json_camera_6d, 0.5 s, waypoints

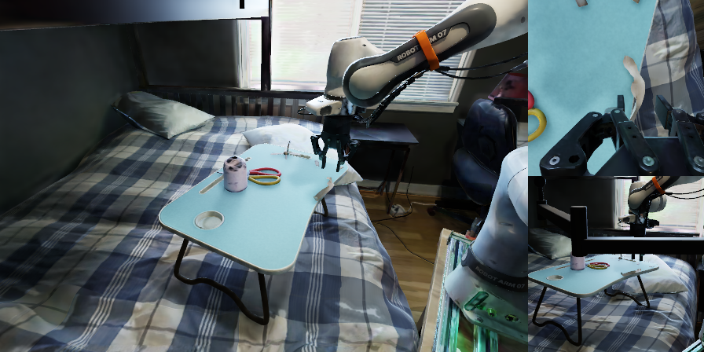R 202 -30 810, 0 86 51, 88 24 -40, 41. Camera 734, 0 -85 -52
{"arm": {"position": [0.202, -0.030, 0.810], "rotation": [0.467, -0.450, 0.761, 0.884, 0.239, -0.402], "gripper": 0.041}}

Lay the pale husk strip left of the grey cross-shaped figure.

{"arm": {"position": [0.206, -0.028, 0.805], "rotation": [0.460, -0.439, 0.772, 0.888, 0.245, -0.389], "gripper": 0.041}}
